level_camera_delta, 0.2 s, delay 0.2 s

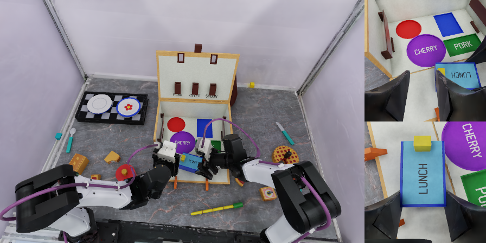R 81 846 355, -80 54 26, 30 0 95, 62. L -28 766 362, 30 24 92, 95 -1 -31, 40. Camera 884, 1 83 55, 100 -2 0

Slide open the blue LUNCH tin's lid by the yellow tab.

R500500500500500500459 L525516474498499501499
